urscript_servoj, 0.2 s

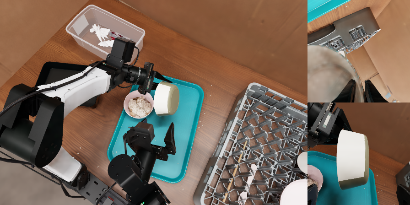R joints 72 98 51 20 57 2, 269 105 210, 95 22 -20, 28 -90 34, 80. L joints 9 100 59 -7 60 -103, 414 159 180, 45 -82 -36, 84 24 49, 8. Camera 133 27 773, 31 21 -93, 55 -84 -1
servoj([1.2624, 1.7114, 0.8841, 0.3562, 1.0006, 0.0269]) # right
rq_move(25) # right
servoj([0.1602, 1.7442, 1.0348, -0.1297, 1.0485, -1.8000]) # left
rq_move(231) # left

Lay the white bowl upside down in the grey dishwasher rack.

servoj([1.2558, 1.7438, 0.8828, 0.3559, 1.0032, 0.0254]) # right
servoj([0.1586, 1.7488, 1.0374, -0.1257, 1.0570, -1.7924]) # left
rq_move(248) # left
